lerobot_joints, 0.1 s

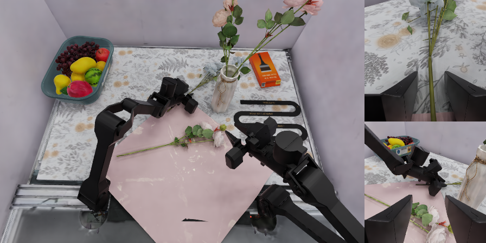R joints 40 29 37 -29 -1 -1, 189 -146 245, 71 61 -35, 65 -76 0, 36. L joints -30 131 73 28 12 7, 485 -17 12, 63 -61 -48, -69 -72 0, 30. Camera -94 11 845, 46 0 -89, 3 -100 1
{"right_j1.pos": 39.9, "right_j2.pos": 28.9, "right_j3.pos": 37.2, "right_j4.pos": -28.6, "right_j5.pos": -0.8, "right_j6.pos": -0.6, "right_grip.pos": 42, "left_j1.pos": -30.0, "left_j2.pos": 131.0, "left_j3.pos": 73.4, "left_j4.pos": 28.3, "left_j5.pos": 11.9, "left_j6.pos": 6.6, "left_grip.pos": 35}

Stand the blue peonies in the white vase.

{"right_j1.pos": 39.6, "right_j2.pos": 28.8, "right_j3.pos": 37.2, "right_j4.pos": -28.7, "right_j5.pos": -1.0, "right_j6.pos": -0.7, "right_grip.pos": 52, "left_j1.pos": -29.9, "left_j2.pos": 131.1, "left_j3.pos": 73.4, "left_j4.pos": 28.5, "left_j5.pos": 11.9, "left_j6.pos": 6.7, "left_grip.pos": 0}
